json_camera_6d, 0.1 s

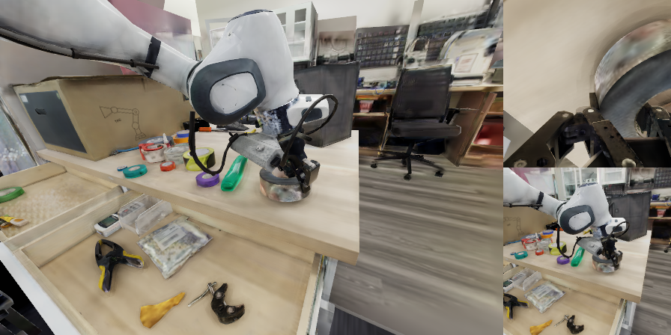R 119 43 447, 35 77 54, -50 -33 80, 38. Camera 281, -7 -89 -44
{"arm": {"position": [0.119, 0.043, 0.447], "rotation": [-0.792, 0.549, -0.267, -0.500, -0.331, 0.800], "gripper": 0.038}}

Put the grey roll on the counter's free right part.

{"arm": {"position": [0.126, 0.042, 0.451], "rotation": [-0.784, 0.567, -0.252, -0.507, -0.352, 0.787], "gripper": 0.000}}
